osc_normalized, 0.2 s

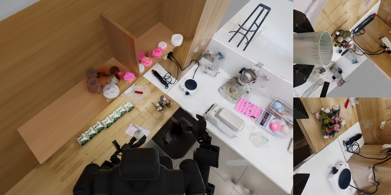R 383 -339 154, 80 23 -56, 28 -96 1, 108. L 265 -6 96, 68 -71 -16, -41 -56 72, 59. Camera 64 -39 1214, 41 0 -91, -2 -100 -1

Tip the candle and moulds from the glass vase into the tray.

[0.000, 0.000, 0.000, 0.000, 0.000, 0.000, -1.00, 0.036, -0.067, -0.003, -0.057, 0.047, -0.008, 0.67]
